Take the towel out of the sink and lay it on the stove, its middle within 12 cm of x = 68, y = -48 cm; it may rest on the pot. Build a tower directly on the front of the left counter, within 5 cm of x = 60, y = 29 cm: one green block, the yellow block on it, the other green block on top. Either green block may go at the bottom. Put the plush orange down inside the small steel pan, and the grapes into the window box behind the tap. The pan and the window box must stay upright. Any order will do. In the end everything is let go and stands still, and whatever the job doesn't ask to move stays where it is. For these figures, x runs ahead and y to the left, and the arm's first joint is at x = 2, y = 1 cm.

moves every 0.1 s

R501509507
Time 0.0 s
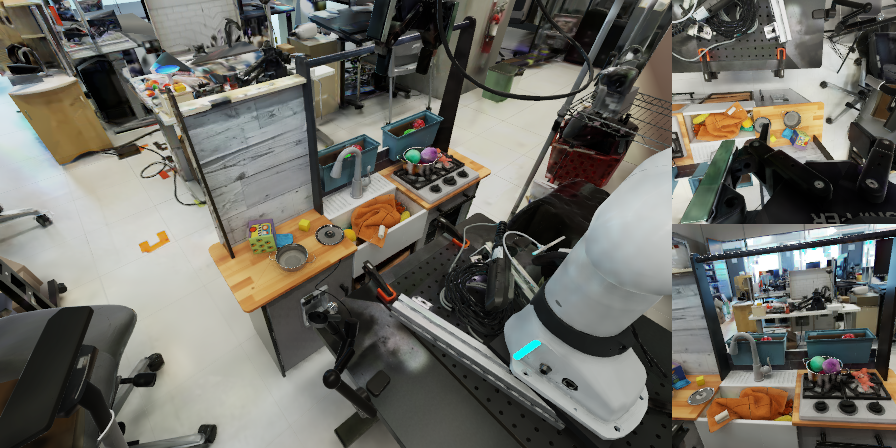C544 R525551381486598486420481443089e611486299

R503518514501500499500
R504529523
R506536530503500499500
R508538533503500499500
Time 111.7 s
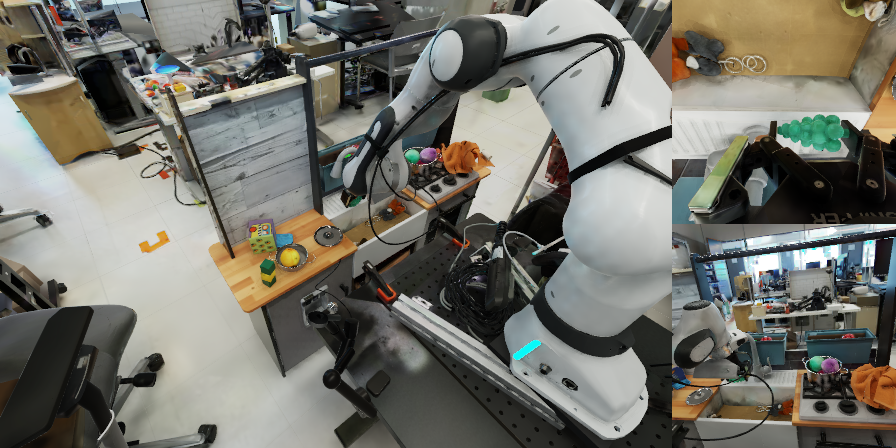C544 R514685468477593527422499438074e564541390

R514432486504495502490
R513431485504495503490
R509430488506495503490
R506422493508496504490
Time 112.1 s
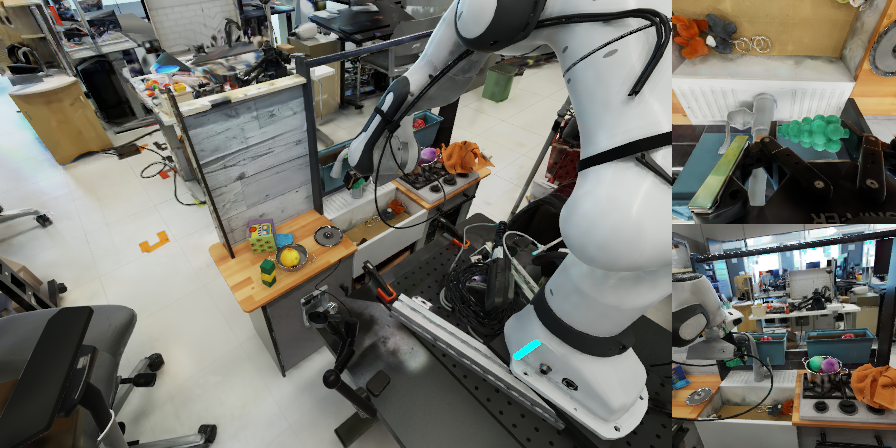C544 R515666469473591531422499438074e569527386

R502416497510496504490
R499413499511496504490
R499419499510496504490
R500426498510496503490
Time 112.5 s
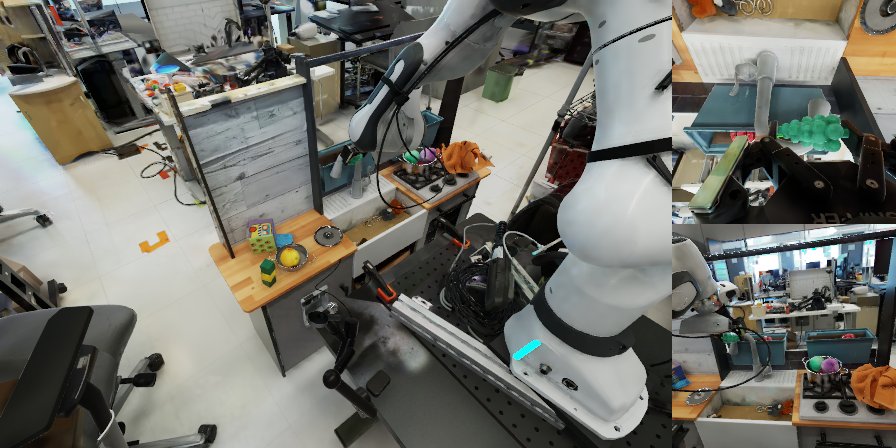C544 R511644473468586540422500437074e574515380

R504449494507496501490
R508470491505497500490
R509486488503497499490
R509493489502497499490
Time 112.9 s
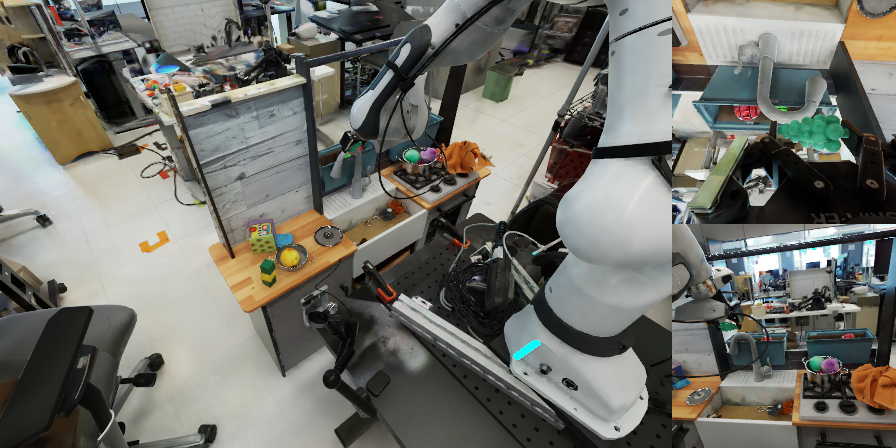C544 R511636473467584542422501437074e576510377

R508493490502497499490
R507492492502497499490
R506492493502497499490
R505493495
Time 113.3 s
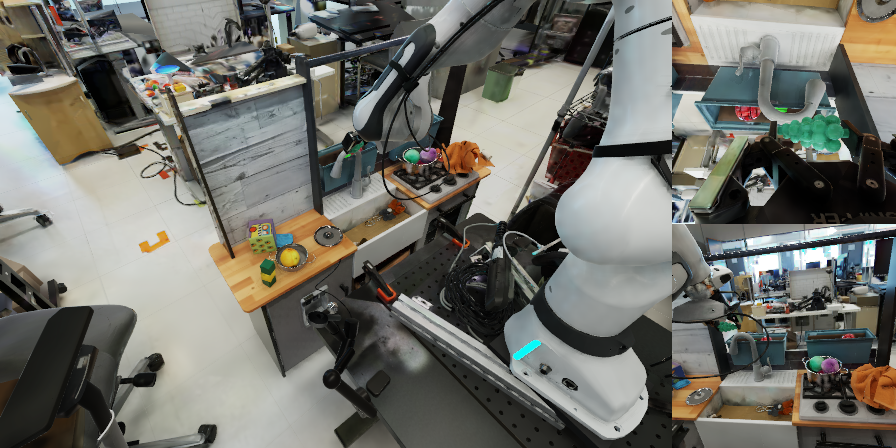C544 R512635472466584543423502436074e577509376

R503495496
R501498498
hold
R498501501
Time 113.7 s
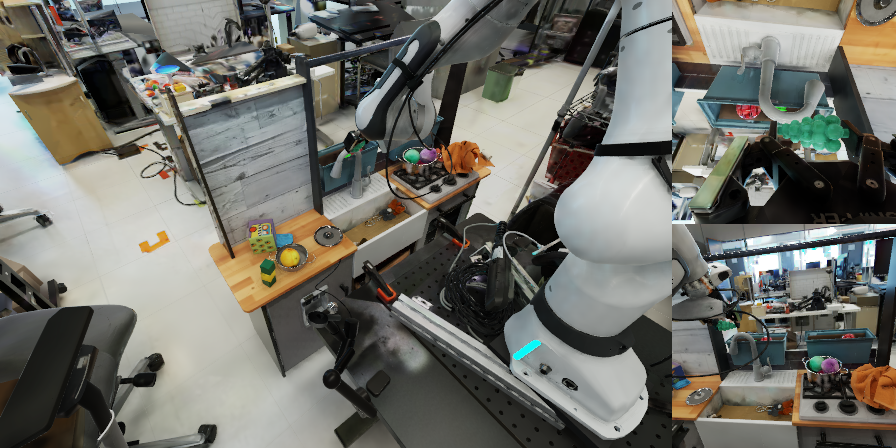C544 R513633470466584543424503435074e578508375

R499502502
R499502502
R499502502
R499502502
R499502502
R499502502
R499502502
R492500511501500501490
R485498521502499501490
R476499532
R470502539502498499490
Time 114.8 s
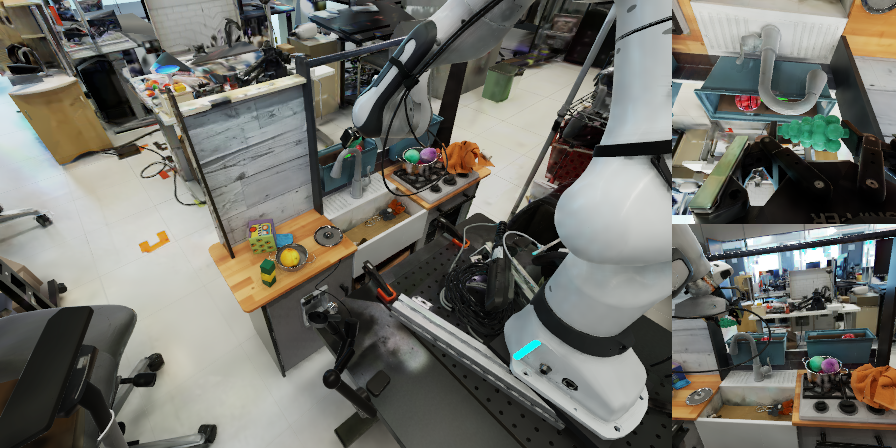C544 R511632474465583544424503435074e577509376

R469506541501498498490
R469512543499498496490
R469517544498498495490
R471519543498498495490
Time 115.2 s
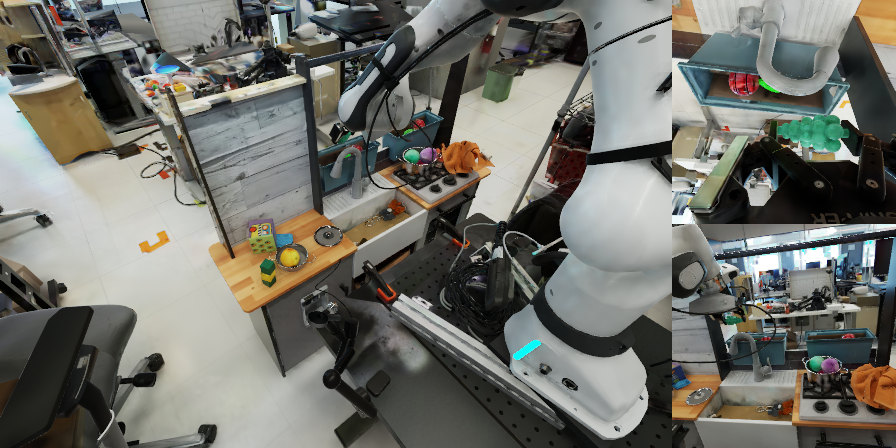C544 R502634485467584543427506432074e569517380

R474528539498498494490
R477537535497498494490
R483536529498499494490
R485539526498500495490
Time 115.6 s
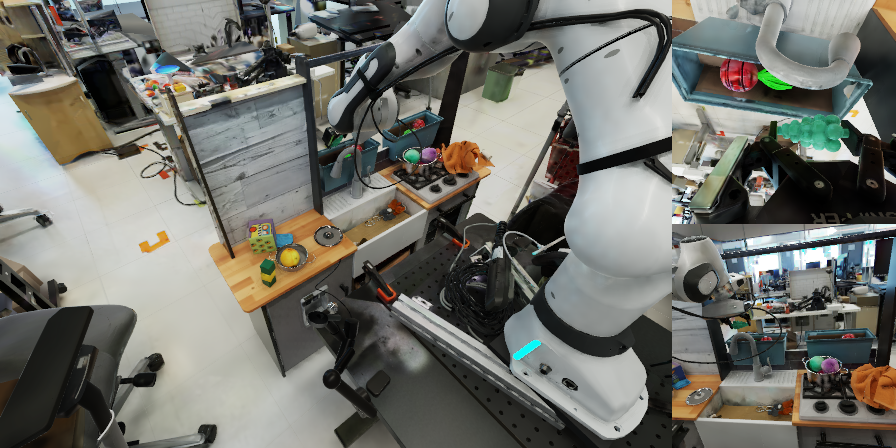C544 R497641492470586541429508430074e564527384

R488539522498500495490
R489531518498500496490
R491528516498501497490
R492524514498501497490
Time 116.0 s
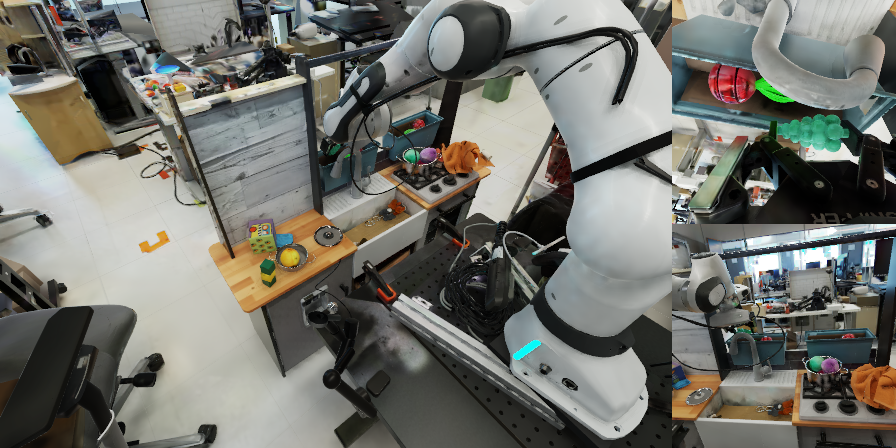C544 R495652496472588539431510429074e560537387

R493521512498501497490
R494516510498501498490
R494514508
R495512506
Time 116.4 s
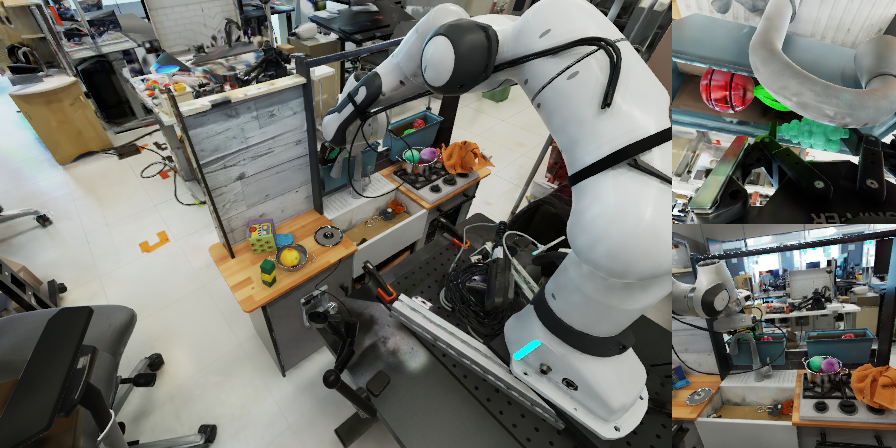C544 R494658499473589538431510428074e559543388

R496511505498502498490
R496511505498502498490
R496511505498502498490
R496511505
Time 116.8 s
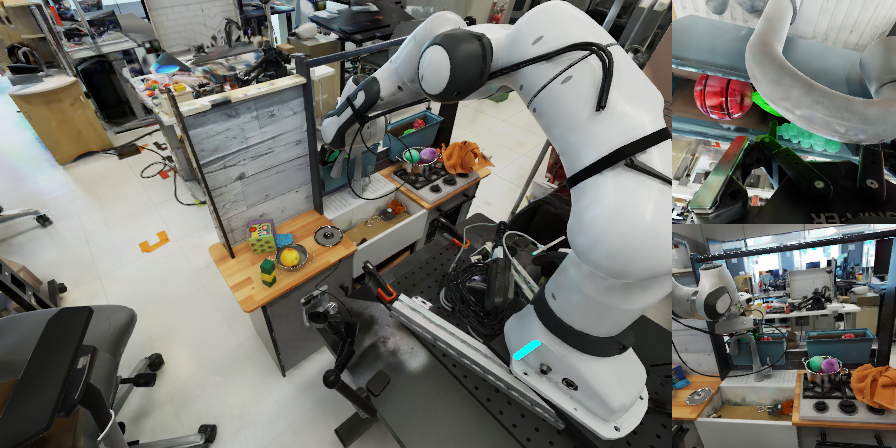C544 R494660499474589537431510428074e558546389

R496508504
R497506503
R497503502
R497501502
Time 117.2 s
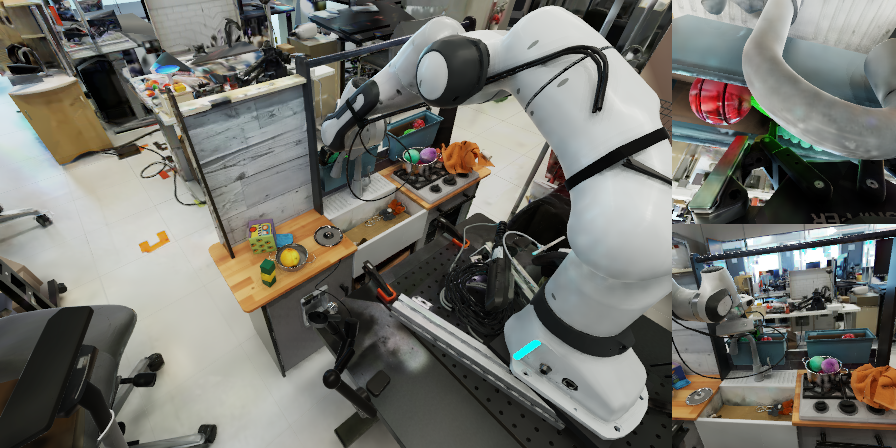C544 R493662500474589537431510428074e558548389

R497501502
R498501501
R498501501
R498501501
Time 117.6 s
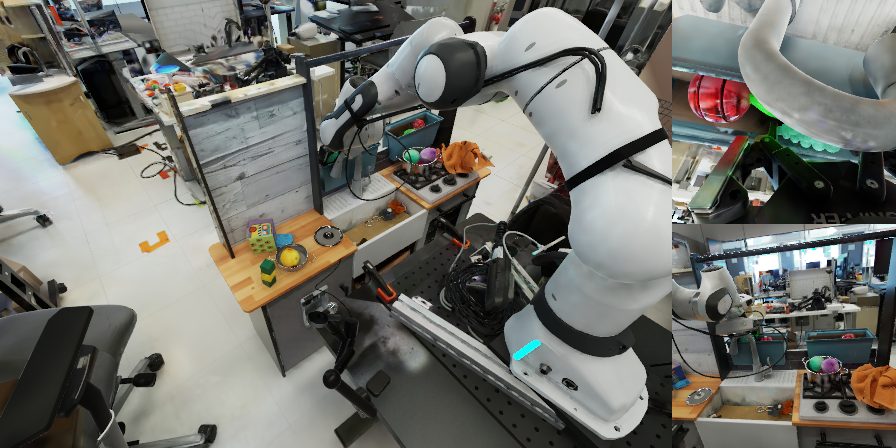C544 R493662500475590537430510429074e557549389

hold
hold
hold
hold
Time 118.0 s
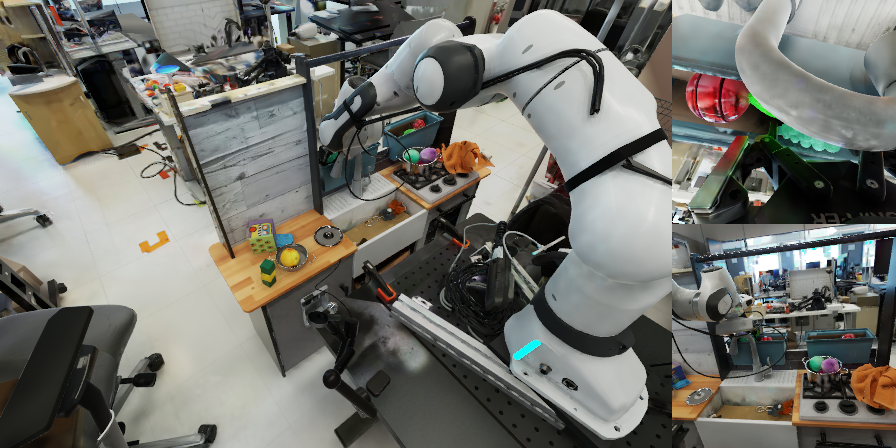C544 R492662500476590537430510429074e557550389

hold
hold
hold
R500500499500499500514
R500500499500499500512
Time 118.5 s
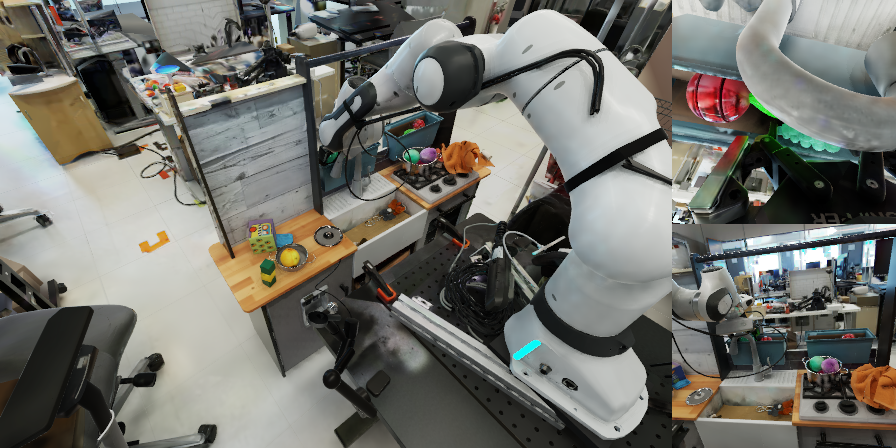C544 R493662500476590537430510429076e557550389

R500500499500500500512
R500500499500500500506
hold
hold
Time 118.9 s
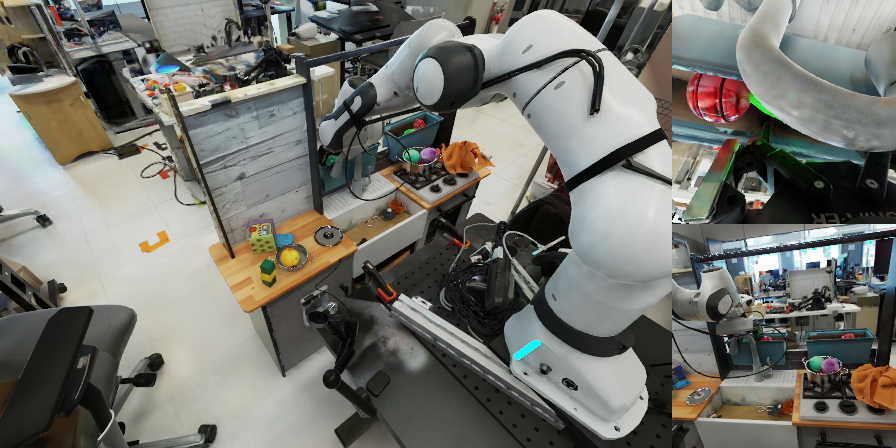C544 R493662500476590537430510429086e557550389

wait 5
R501488497
R502477495501500501500
R504460490502500503500
R506447485503501504500
R512436474503502507500
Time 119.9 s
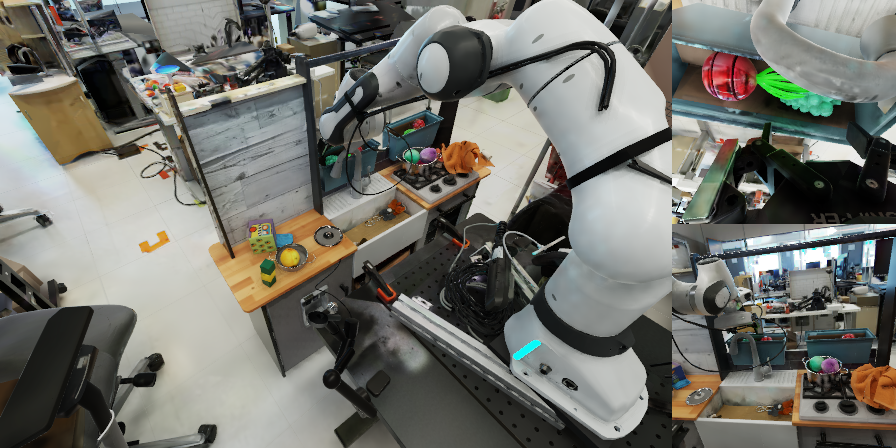C544 R492653501474588540430511430086e558542387

R518431464502503509500
R526443455501503508500
R532456448500503506500
R535468444500502505500
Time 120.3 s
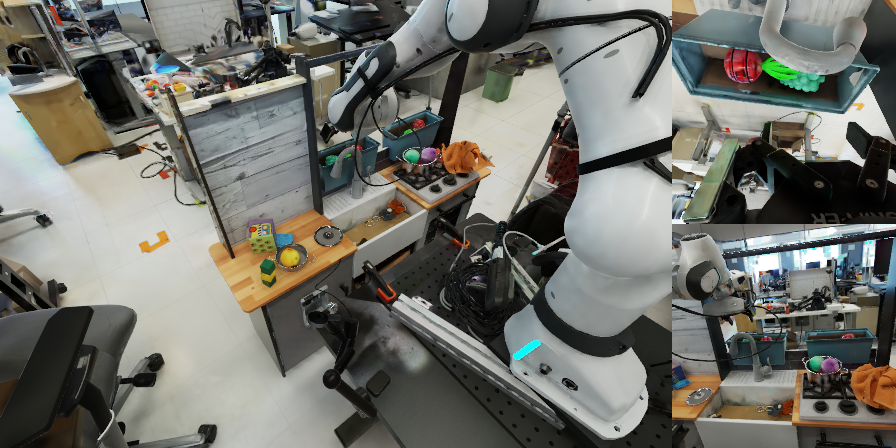C544 R497638494469584544426507433086e565525383

R528479453499501503500
R529484454499500502500
R530485456500500502500
R533485454
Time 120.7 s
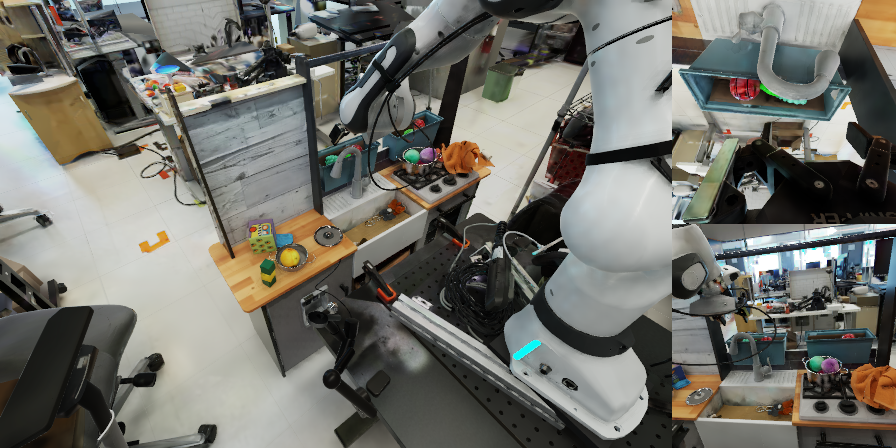C544 R504635482467584543425505434086e571515379

R528487462
R534487468500501497500
R540486473500502494500
R546484475500503491500
